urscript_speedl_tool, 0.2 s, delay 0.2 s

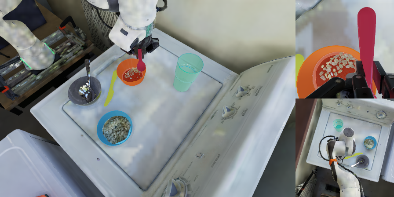R -33 440 410, -5 96 26, 99 2 12, 17. Camera 544, -1 89 45, 100 1 0

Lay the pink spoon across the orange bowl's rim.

speedl(in_tool([-0.031, -0.025, 0.036, 0.00, 0.01, -0.01]), a=5)
rq_move(254)
